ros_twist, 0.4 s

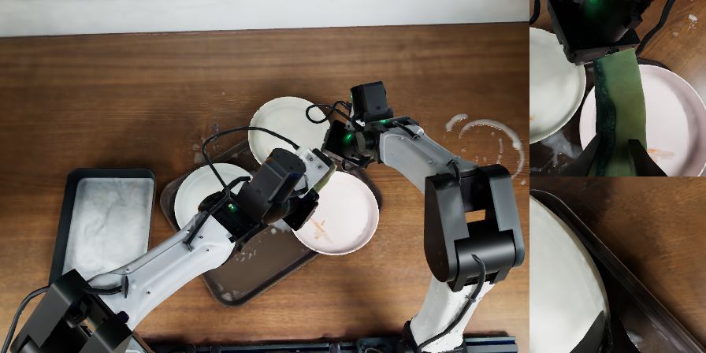R 422 -134 24, 31 33 -89, -27 -87 -41, 3. L 293 -69 134, 42 -57 -71, -73 -67 10, 17. Camera 32 21 894, 35 -1 -93, -3 -100 0

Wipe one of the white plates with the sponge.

right_twist: {linear: {x: 0.000, y: 0.000, z: 0.000}, angular: {x: 0.00, y: 0.00, z: 0.00}}
right_gripper: {position: 0.000}
left_twist: {linear: {x: 0.019, y: 0.026, z: 0.001}, angular: {x: 0.00, y: 0.00, z: 0.00}}
left_gripper: {position: 0.000}
